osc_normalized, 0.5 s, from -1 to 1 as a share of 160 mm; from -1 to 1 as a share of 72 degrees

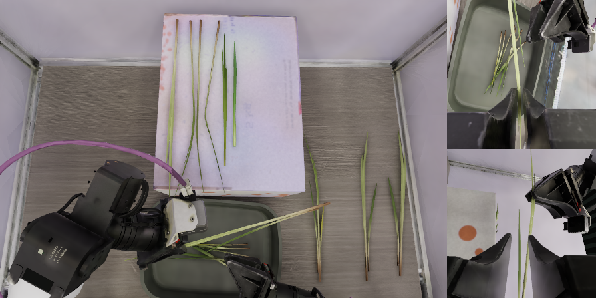R 195 -28 236, 30 94 17, -33 -6 94, 21. L 238 61 288, -15 -74 -66, -90 -18 40, 5. Camera 298 -5 851, 21 -2 -98, -1 -100 2

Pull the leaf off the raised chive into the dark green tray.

[-0.002, 0.001, -0.008, -0.003, -0.001, -0.002, 0.51, -0.001, -0.002, 0.000, 0.003, 0.000, -0.001, 0.94]
